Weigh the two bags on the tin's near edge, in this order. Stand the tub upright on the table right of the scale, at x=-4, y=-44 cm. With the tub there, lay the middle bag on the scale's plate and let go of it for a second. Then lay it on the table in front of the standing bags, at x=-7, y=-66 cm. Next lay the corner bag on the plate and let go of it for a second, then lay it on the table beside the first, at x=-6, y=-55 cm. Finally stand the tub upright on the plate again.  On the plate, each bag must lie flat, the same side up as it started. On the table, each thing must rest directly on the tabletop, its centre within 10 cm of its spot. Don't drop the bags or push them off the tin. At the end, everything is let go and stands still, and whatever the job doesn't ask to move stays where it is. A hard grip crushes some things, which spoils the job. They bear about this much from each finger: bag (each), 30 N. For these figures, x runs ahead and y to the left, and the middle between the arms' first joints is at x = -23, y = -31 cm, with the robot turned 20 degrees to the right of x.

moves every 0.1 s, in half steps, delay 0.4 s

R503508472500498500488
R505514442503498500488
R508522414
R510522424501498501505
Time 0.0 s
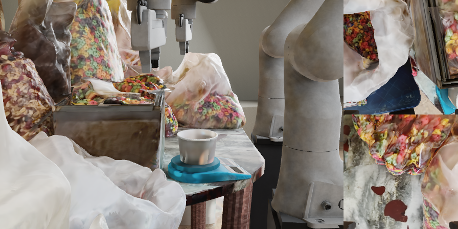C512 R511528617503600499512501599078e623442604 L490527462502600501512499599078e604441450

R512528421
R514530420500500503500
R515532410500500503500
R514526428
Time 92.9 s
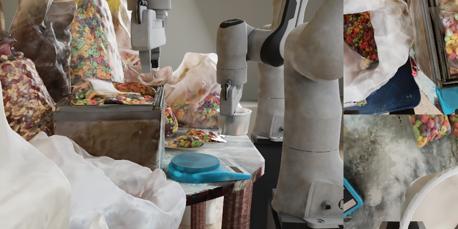C512 R546574552504599511528488595004e602436594 L490527462502600501512499599078e604441450

R472500449500490500496
R461500426501484501496
R455504410500484500496
R455510405500484497496
R456512403499484496496
R456512400497486494496
R458510399496486493496
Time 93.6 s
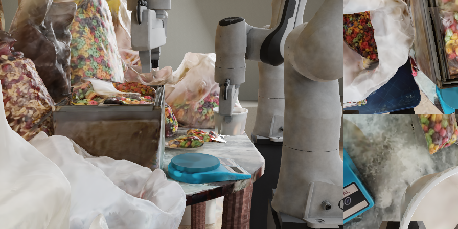C512 R543573547502599512523488597004e600436593 L490527462502600501512499599078e604441450

R459508400496486493496
R459508400496486493496
R458508402497484494496
R459508403500484497496
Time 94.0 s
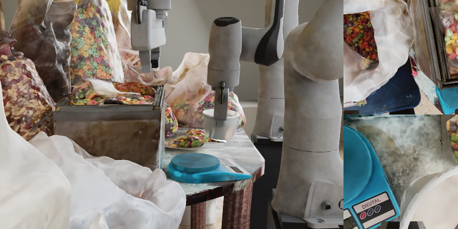C512 R535573533499599513512487598004e581437590 L490527462502600501512499599078e604441450

R460508402501484499496
R462506403500486500496
R464504412500490500496
R473504432501494501496
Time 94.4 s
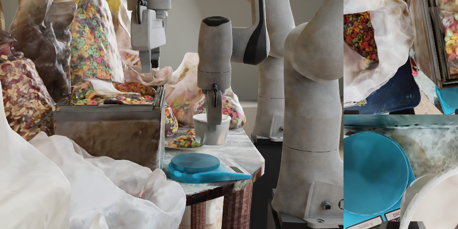C512 R529573522500599511504489599004e563440591 L490527462502600501512499599078e604441450

R477510445
R479514453
R484516457
R485516462
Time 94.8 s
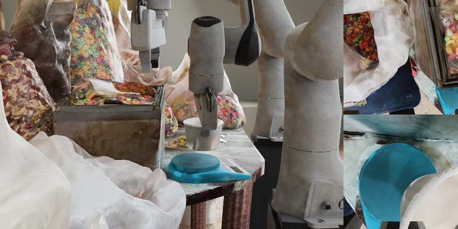C512 R523574508501599511495489599004e551447588 L490527462502600501512499599078e604441450

R488512464
R491508470
R493510479
R496512484500500506496
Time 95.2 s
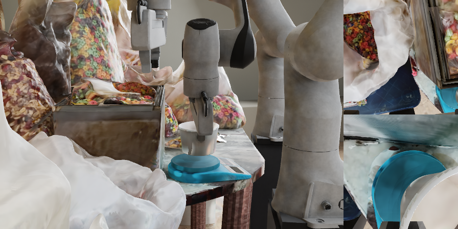C512 R520575503502599512494488599004e546451585 L490527462502600501512499599078e604441450

R496516487498500507496
R499516487498500507496
R499512484497500506496
R499506484497500506496
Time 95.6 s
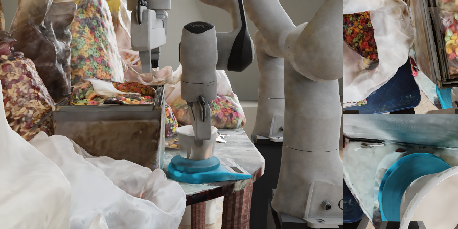C512 R519577500503599512494488599004e543453583 L490527462502600501512499599078e604441450

R497502483497500506496
R497500483496500507496
R497498483496500507496
R499498484496500507496
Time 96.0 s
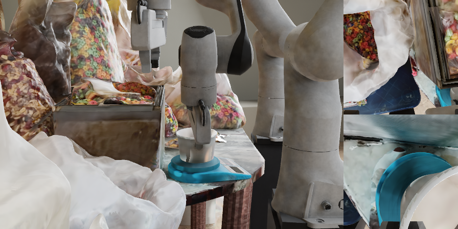C512 R519580501502599513493487599004e542454582 L490527462502600501512499599078e604441450

R500500486496500504539
R502500490497502503539
R500500494499502501533
R500500497500500500511
